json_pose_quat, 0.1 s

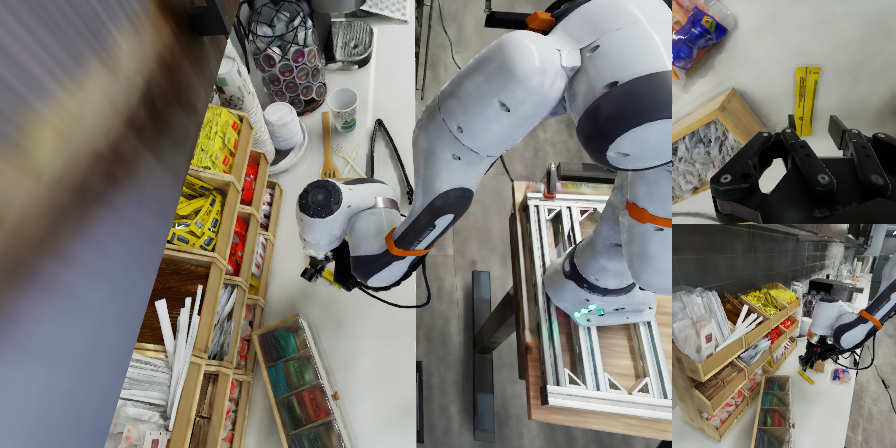R 570 32 64, 13 -4 -99, 43 90 2, 42. Camera 393 352 932, 17 -44 -88, -98 -14 -12
{"arm": {"position": [0.570, 0.032, 0.064], "rotation": [0.068, 0.221, 0.973, -0.007], "gripper": 0.042}}

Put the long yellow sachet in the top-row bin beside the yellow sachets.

{"arm": {"position": [0.574, 0.030, 0.063], "rotation": [0.064, 0.223, 0.973, -0.014]}}
